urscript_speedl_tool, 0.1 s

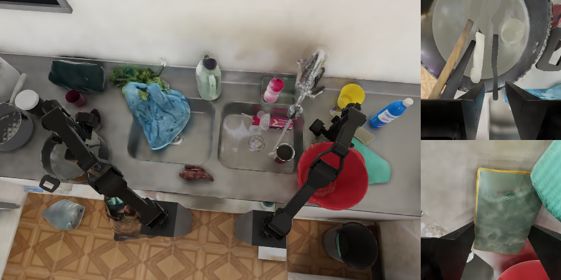R 505 1090 361, -5 100 -9, 74 -2 -67, 64. L -493 947 319, -8 100 1, 10 0 100, 30. Camera 1240, -1 94 33, 100 1 0

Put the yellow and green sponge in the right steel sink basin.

speedl(in_tool([-0.006, -0.044, 0.009, 0.00, 0.00, 0.00]), a=5) # right
rq_move(187) # right
speedl(in_tool([0.000, 0.000, 0.000, 0.00, 0.00, 0.00]), a=5) # left
rq_move(166) # left
